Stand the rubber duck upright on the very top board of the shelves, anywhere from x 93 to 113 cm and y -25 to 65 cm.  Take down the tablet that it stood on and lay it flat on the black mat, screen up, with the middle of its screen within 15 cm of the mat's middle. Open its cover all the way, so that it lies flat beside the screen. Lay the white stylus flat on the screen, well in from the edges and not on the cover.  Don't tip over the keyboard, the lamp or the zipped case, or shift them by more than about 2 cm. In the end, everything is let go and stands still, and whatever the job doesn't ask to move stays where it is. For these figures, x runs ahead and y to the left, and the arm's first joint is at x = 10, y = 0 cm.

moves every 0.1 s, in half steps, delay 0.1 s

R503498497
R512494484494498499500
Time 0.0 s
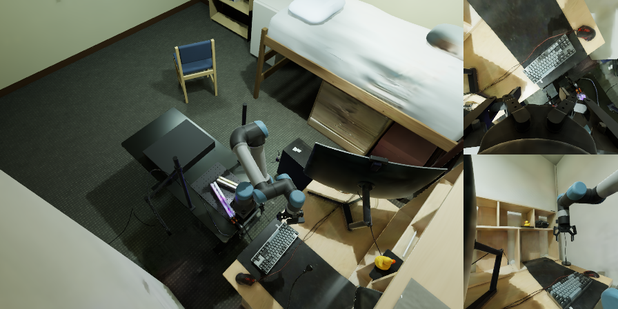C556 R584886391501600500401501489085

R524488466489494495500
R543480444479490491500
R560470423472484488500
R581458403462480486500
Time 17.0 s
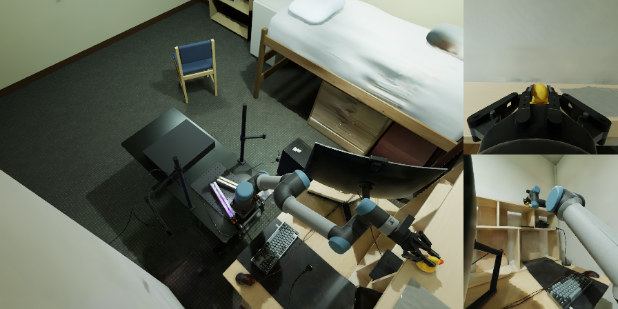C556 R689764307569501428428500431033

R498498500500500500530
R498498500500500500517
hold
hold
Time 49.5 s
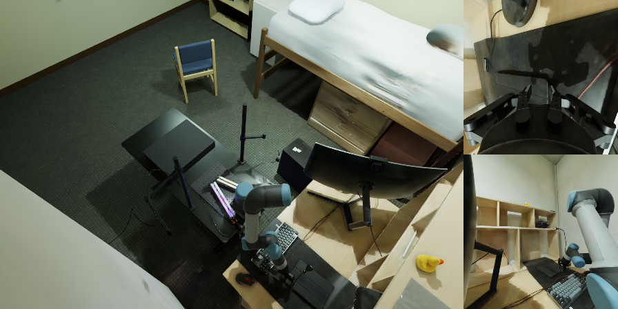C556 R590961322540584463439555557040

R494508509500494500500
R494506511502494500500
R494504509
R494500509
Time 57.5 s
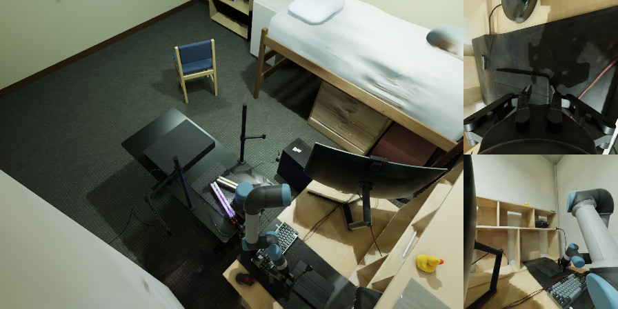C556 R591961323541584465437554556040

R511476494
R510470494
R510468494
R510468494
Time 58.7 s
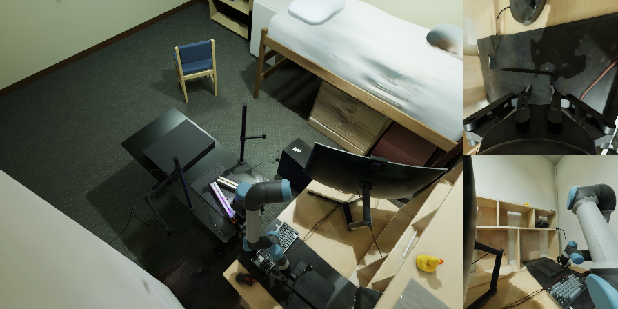C556 R593956322541584465437554556040

hold
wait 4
R493506503500498500500
R490512506
R486516507500496500500
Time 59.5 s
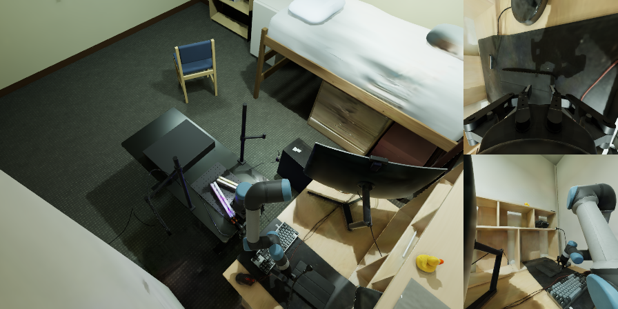C556 R593956322541584464437554555040

R484518509
R486520509
R486522507
R490522508
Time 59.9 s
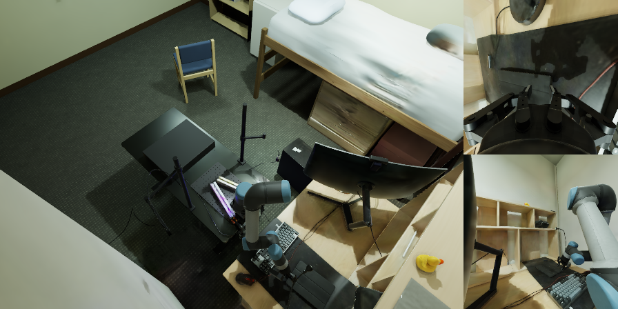C556 R592957322541584465436554554040

R490522506
R492520507
R495520505
R495518503
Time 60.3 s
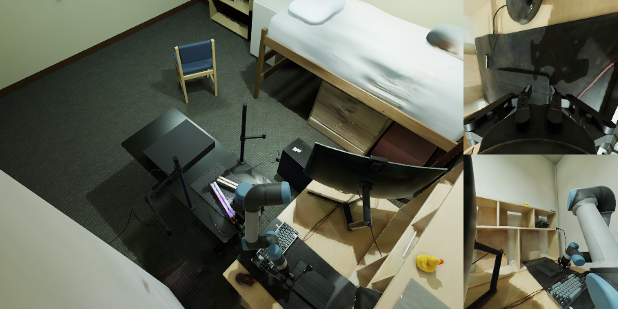C556 R591959323541584465436554554040

R498516502
R498514502
R500512500
R500510498
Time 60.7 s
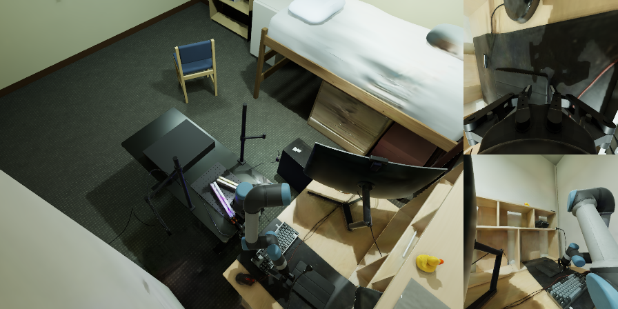C556 R591961323541584465436554554040

R503508497
R503506497
R505504495
R505504497
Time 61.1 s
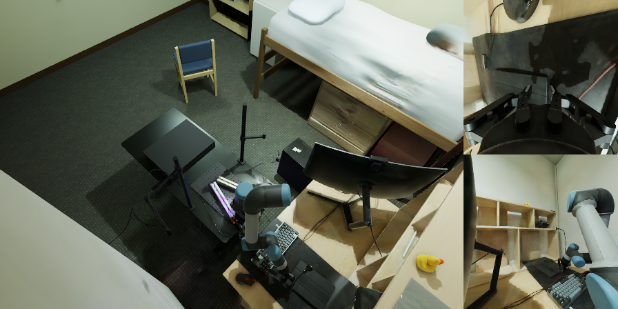C556 R591961323541584465436554554040

R505504497
R505504497
R505504497
R507504497
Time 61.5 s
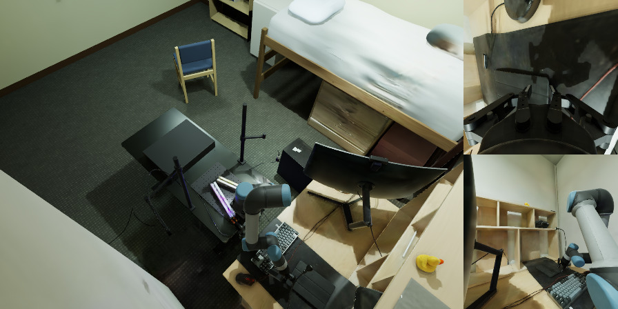C556 R592961322541584465436554554040

R507504497
R505504497
R504504499
R502504498
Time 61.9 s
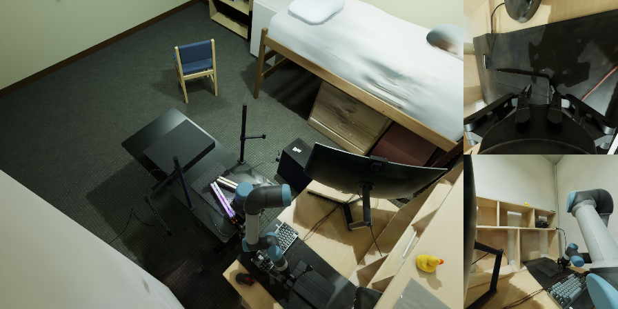C556 R592961322541584465436554554040

R502504500
R502504500
R502504500
R502504500
R502504500
R502504500
R502504500
R502504500
R502504500
R502504500
R502504502
R500504502
R497504503
R497504505
R497504505
R497504503
R497504503
R498504502
R498504502
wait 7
R502498498
R503498497
R505498497
R505498495
R507500495
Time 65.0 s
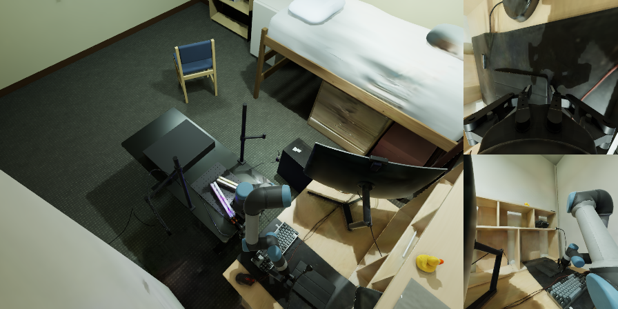C556 R592962322541584465436554554040

R508500493
R507500495
R507500495
R505500497
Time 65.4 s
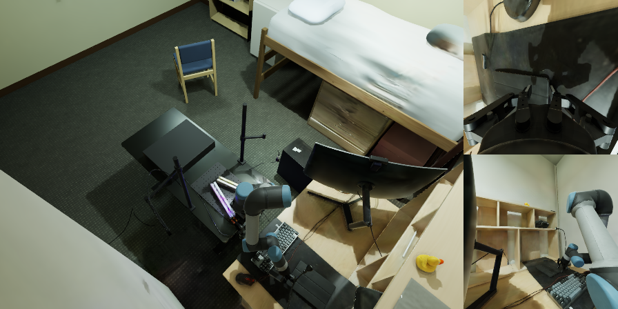C556 R592962321541584465436554554040

R504500499
R504500499
R504498499
R504498499
R504498499
R504498499
R504498499
R504498499
R504498499
R504498499
R504498499
R502498500
R502498502
R499496504
R499496504
R497496503
R497494503
R498492502
R500492500
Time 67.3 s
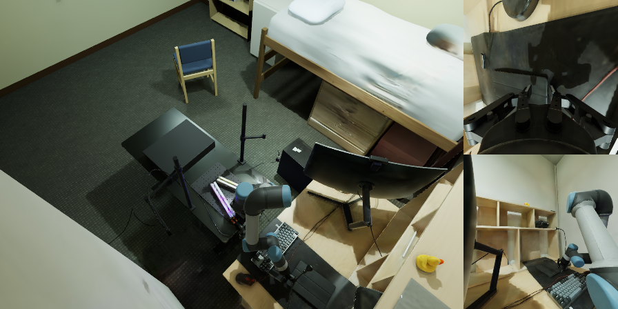C556 R592962322541584465436554555040

R503492497
R503494495
R505494495
R508494493
R508494493
R507496495
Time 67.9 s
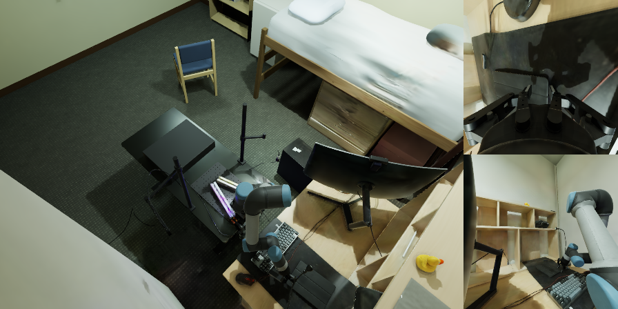C556 R592962322541584465436554555040

R505496497
R505496497
R505498497
R505498497
R504498499
R504498499
hold
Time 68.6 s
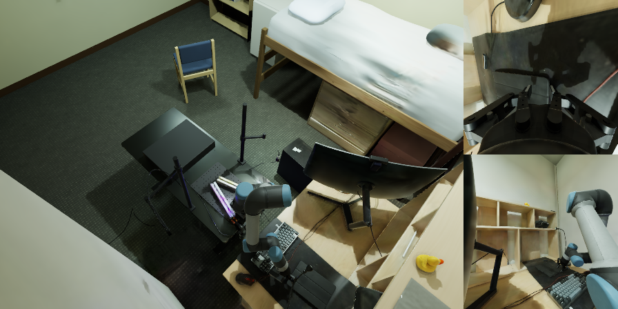C556 R593961321541584465436554554040

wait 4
R500498498
R503494497
R505492497
R505490495
R505490497
R503492497
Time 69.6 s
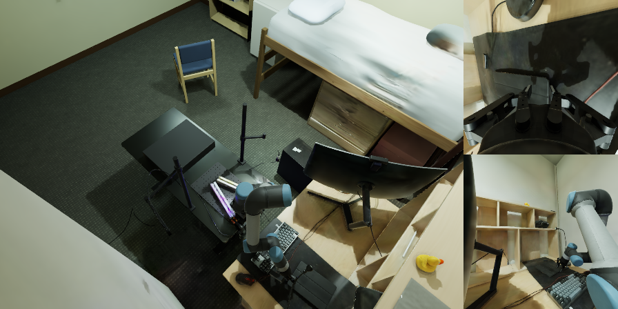C556 R594961321541584465436554554040

R502492498
R500494498
R500494498
R500496500
R500496500
R500496500
R500496500
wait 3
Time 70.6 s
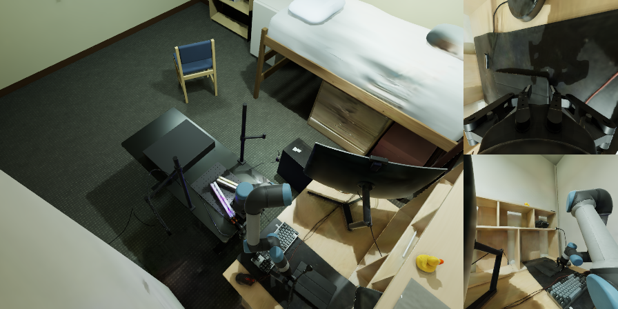C556 R594960320541584465436554554040

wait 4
R500504500
R500506500
R500510500
R500512502
R500512502
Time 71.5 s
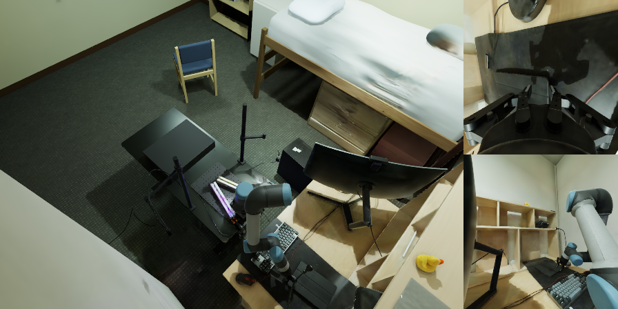C556 R594960320541584465436554554040

R500512502
R497510503500498500500
R495508503500496500500
R493508505
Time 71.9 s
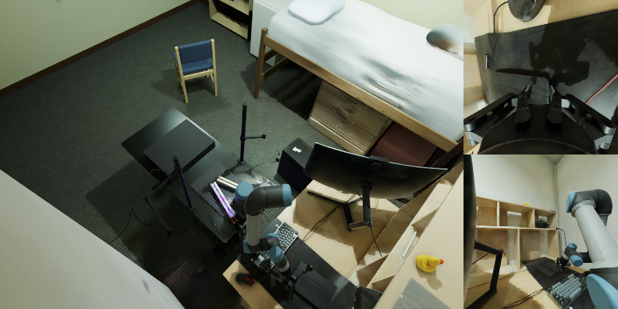C556 R594960320542584465436555554040

R493508505502494500500
R491508504502494500500
R491506504
R491504502502492500500
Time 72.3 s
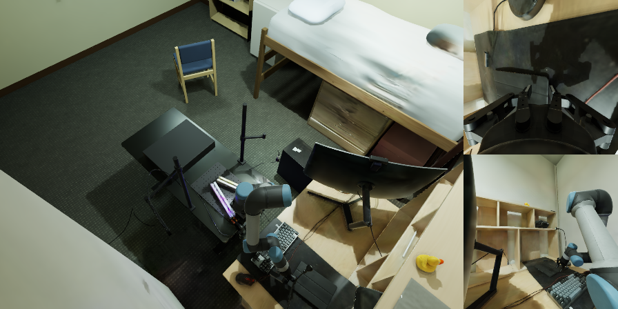C556 R594961321542584466435555552040

R492502498502490500500
R493500496500486500500
R495500495500488500500
R495500495500492500500
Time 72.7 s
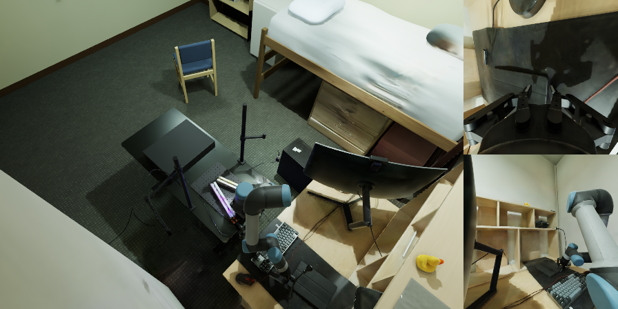C556 R593961321544584468432554550040

R495500495
R497500495
R497500497
R497500497
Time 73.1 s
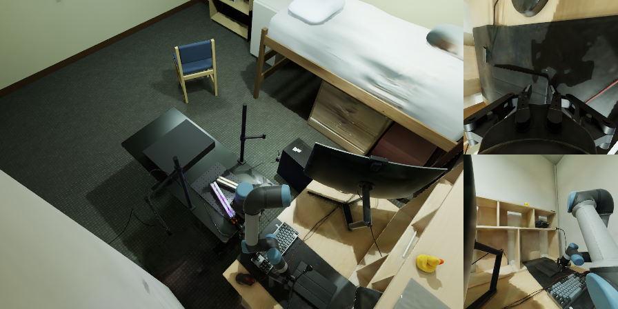C556 R593961321545584469431554548040

hold
hold
hold
hold
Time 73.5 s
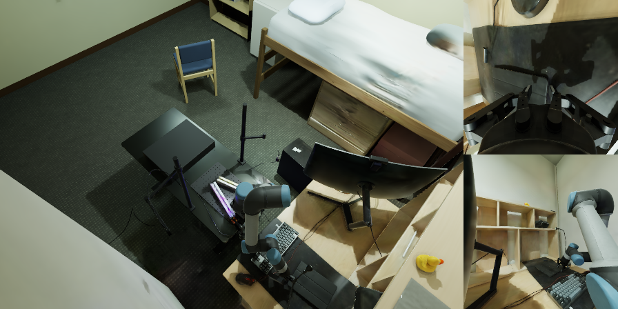C556 R593961320545584469431554548040

hold
R502500498
R502500498
R505500497
R505502497
R507502497
R509502498
R509504498
R509504498
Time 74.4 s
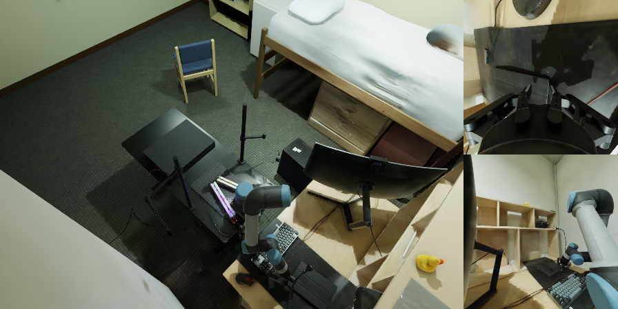C556 R593960319545584469431555548040

R506504499
R504506501
R503506503
R503506503
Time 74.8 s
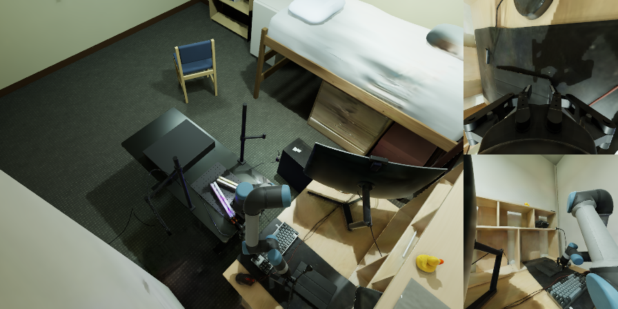C556 R594960319545584468431555548040

R503506503
R503504503
R503502503
R503502503
R503502503
R503502503
R503502503
R503502503
R503502503
R503502503
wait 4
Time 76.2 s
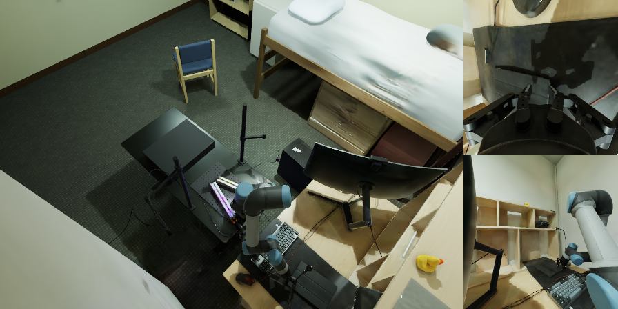C556 R594961319545584469431554548040

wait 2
R498496502
R495492503
R493492505
R491494504
R491496504
R489498504
R489500504
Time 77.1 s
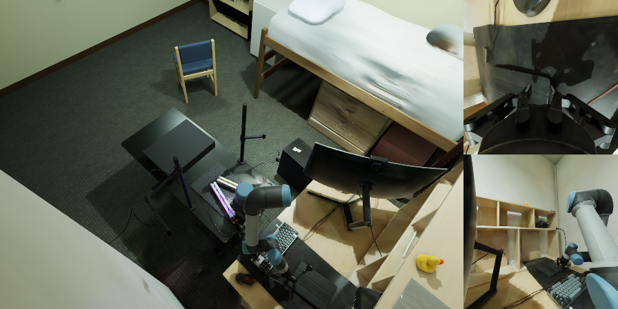C556 R594961320545584469431554548040

R489500502
R490500500
R492502498
R493502496
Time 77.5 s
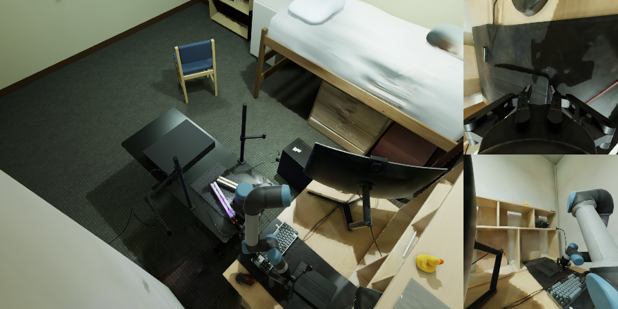C556 R594961321545584470431554548040

R495504497
R495504497
R495502497
R495500497
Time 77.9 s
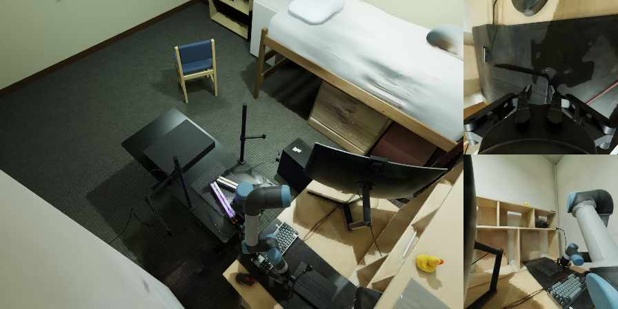C556 R594961321545584469431554548040

R495500497
R495500497
R495500497
R494500499
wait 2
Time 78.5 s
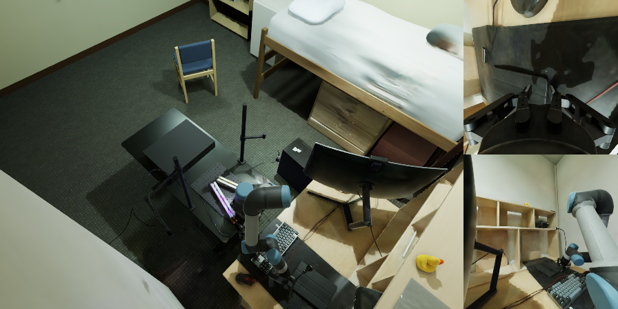C556 R593962320545584469431554548040

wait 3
R504498499
R505498497
R507498495
R507498495
R509498496
R509500496
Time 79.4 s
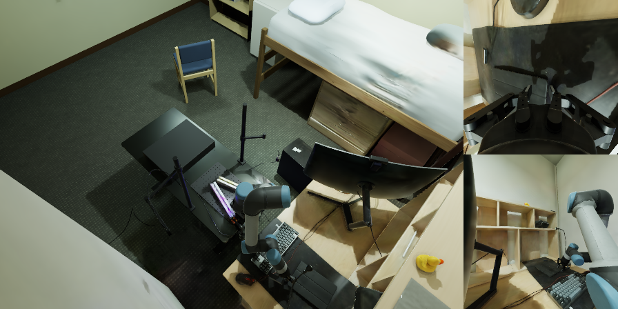C556 R593961320545584469431554548040

R509500496
R509502496
R509502498
R506502499
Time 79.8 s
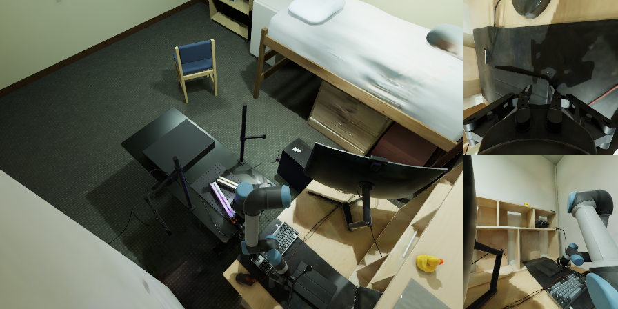C556 R593961319545584469431554548040

R506502499
R506502499
R506502499
R506502499
R506500501
R506500501
R506500501
R506500499
R506500499
R506500501
R506500501
R511492496
R516482493
R518470492
R520460492
R518460494
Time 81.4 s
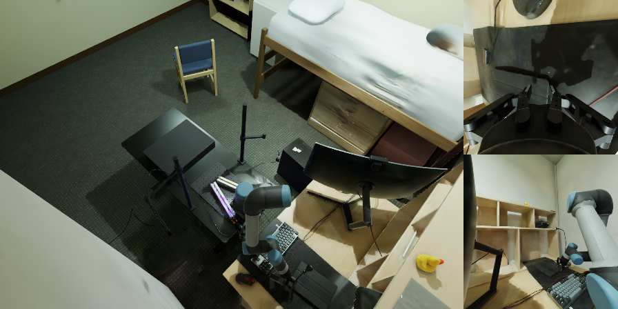C556 R594960319544584469431554548040

R515468495
R513478497
R509486498
R507490497
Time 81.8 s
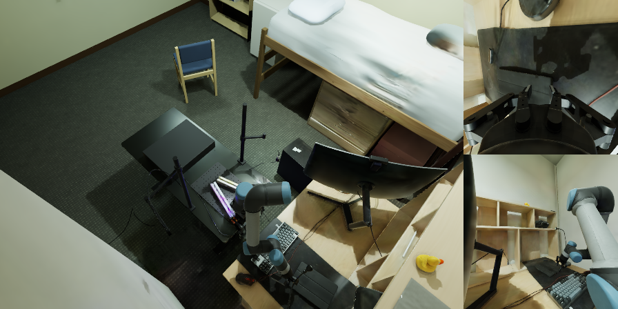C556 R595957318544584469431554548040

R506494499
R506494499
R504496499
R504496499
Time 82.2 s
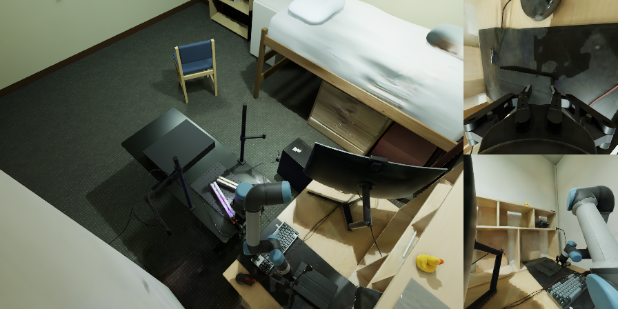C556 R596956318544584469431554548040

hold
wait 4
R502502498498492502500
R505502495493484503500
R512502492486472507506
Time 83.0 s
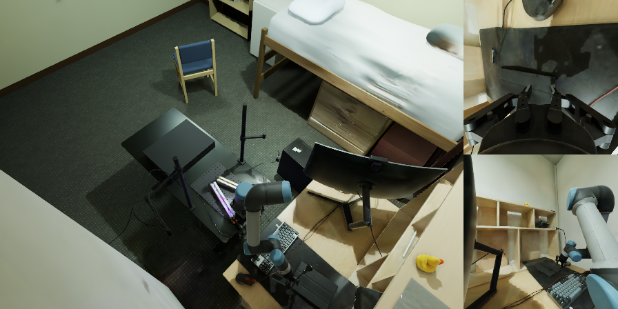C556 R596955318545584469431554547040

R519502488479460510506
R523504487475452511510
R526504483473446512510
R528504484472442514508
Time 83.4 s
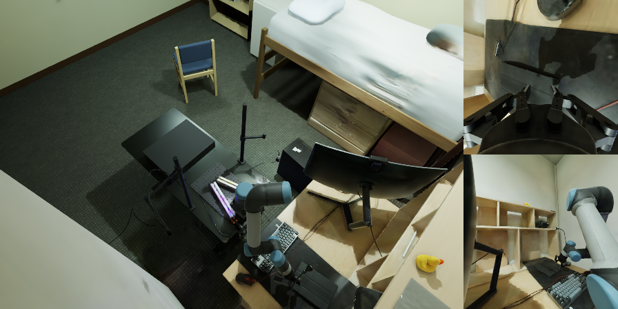C556 R598955317546583469423555532045

R529506482472442514507
R528506484472442514508
R528506484470440514507
R528506484470440514508
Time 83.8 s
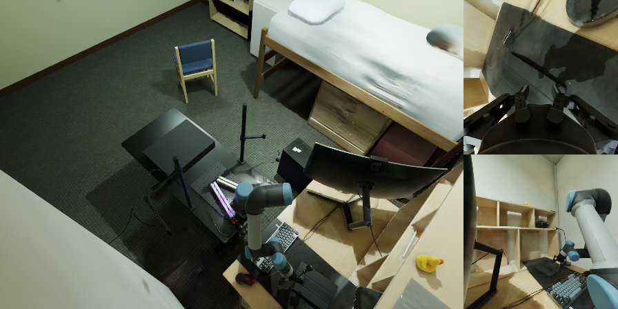C556 R602955314549582471415552506052

R528506484470440514508
R530506484470440514508
R530506484470442514508
R530506484470442514509
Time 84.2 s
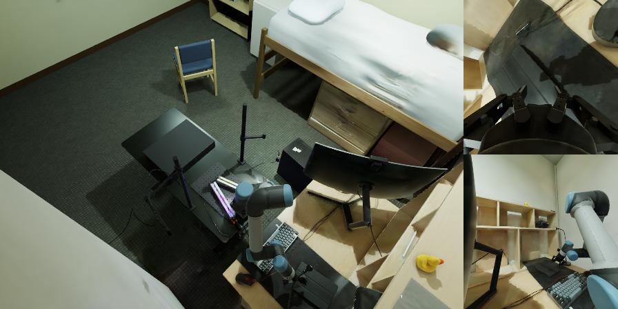C556 R605955312551582473414546478060

R528506484470442514508
R528506484472442516509
R528508484472440516507
R528508484472440516508
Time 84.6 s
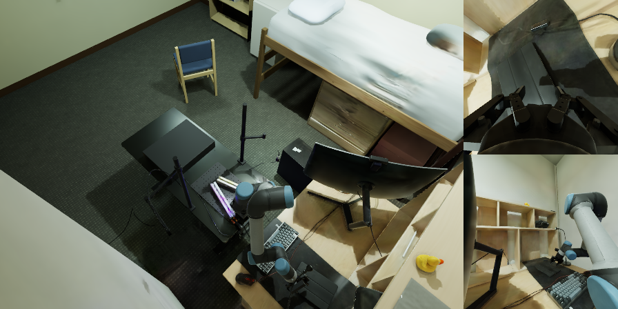C556 R609955310552581475420537453068

R528508484470440514507
R529510482475450511507
R529512482482460508506
R526516483486470507500
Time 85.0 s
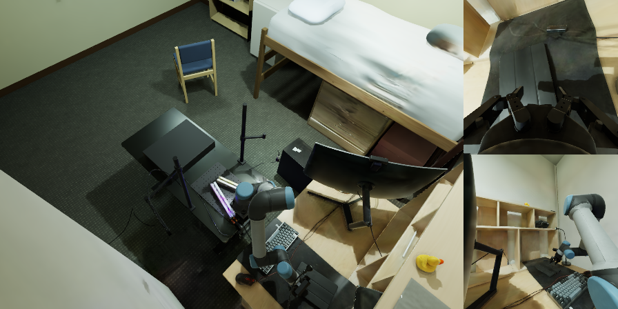C556 R612955308553582478432525431075

R524516485490478506500
R521516486493482505500
R517516487495488503500
R515516489495492503500
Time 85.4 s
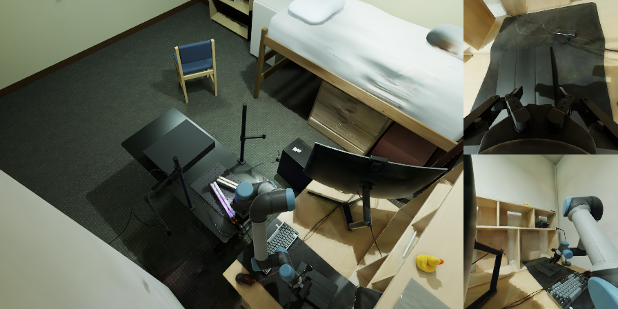C556 R615956306553582479439520423078

R512518490
R512518492
R510518492
R510516494
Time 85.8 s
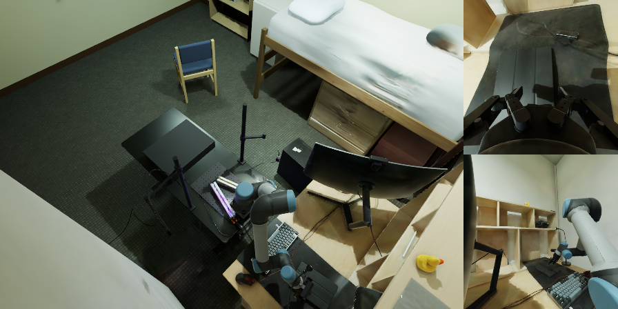C556 R617958304553582479441518421078

R508516493
R508516493
R505514495
R505514495
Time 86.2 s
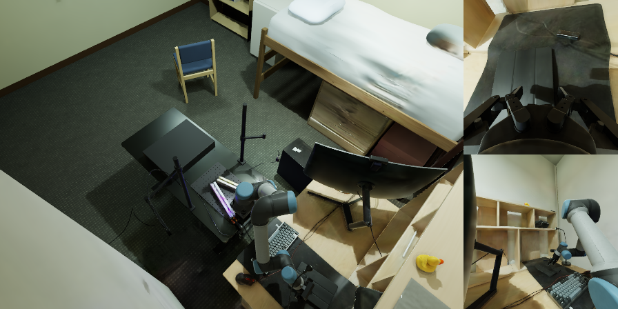C556 R618959303553582479441518421078

R505514495
R505512497
R505512497
R505512497
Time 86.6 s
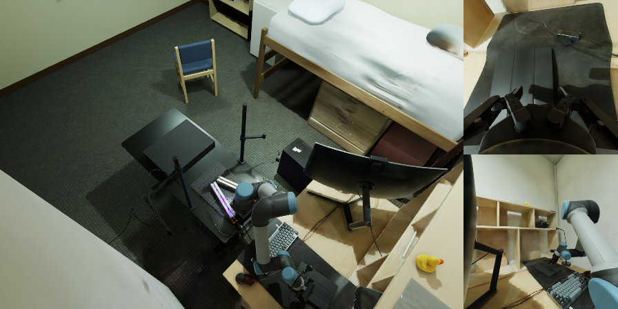C556 R618960303553582479441518421078

R505512497
R503512497
R503514497
R502514498
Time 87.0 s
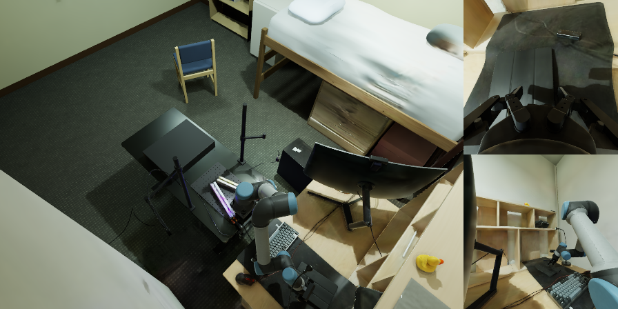C556 R619960302553582479441518421078

R502514498
R502514498
R502512500
R500510500
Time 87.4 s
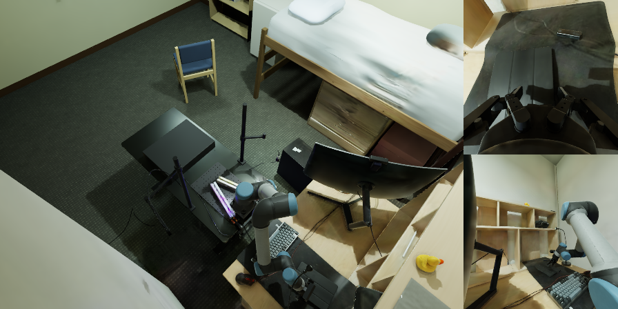C556 R619961302553582479441518421078

R500508500
R500508500
R500508500
R500506500
R500504500
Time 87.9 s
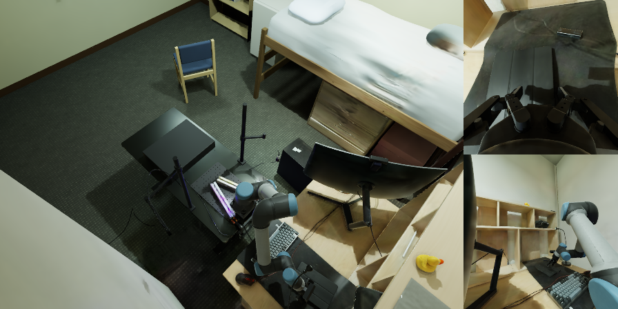C556 R620962302553582479441518421078

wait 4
R501496504
R503494507
R506494510
R508494512
